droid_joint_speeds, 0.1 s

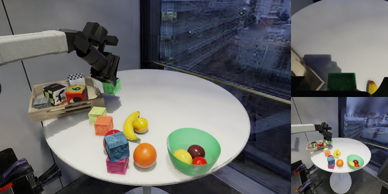R joints 10 129 127 -41 -7 -8, 570 112 142, 69 24 -68, 34 -94 2, 41. Camera 182 -478 455, 62 62 -48, 70 -71 0

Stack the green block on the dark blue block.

[-0.32, -0.76, -0.90, 0.10, 0.27, 0.26, 0.62]
